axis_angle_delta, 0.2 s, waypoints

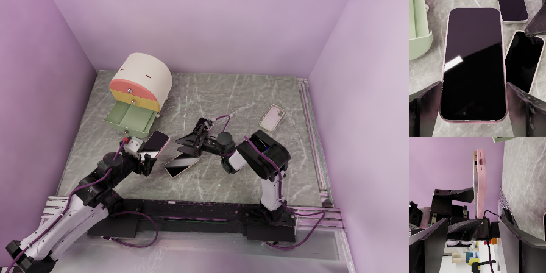R 244 60 137, 31 95 -3, -2 -2 -100, 64. L 190 189 140, 81 -43 -39, -47 -88 0, 75. Camera -162 -49 974, 47 1 -88, 4 -100 1

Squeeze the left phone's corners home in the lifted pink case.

right rotation: -0.30 -0.91 0.28 0.1; gripper: 6.4
left position: 0.1 0.1 0.5; rotation: -0.53 -0.66 0.53 0.7; gripper: 5.7
